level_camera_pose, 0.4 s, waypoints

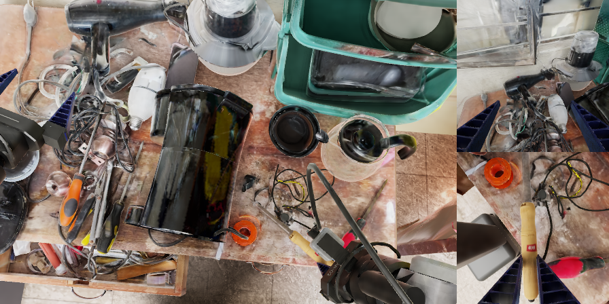R 187 893 14, -35 90 25, 66 5 75, 21. L -302 666 285, 35 30 89, 93 4 -38, 103. Camera 951, 0 97 25, 100 0 0
R547723253465590525566505575021 L424666321535530589593504462103

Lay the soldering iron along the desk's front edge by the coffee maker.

R546726243460591512530500595009
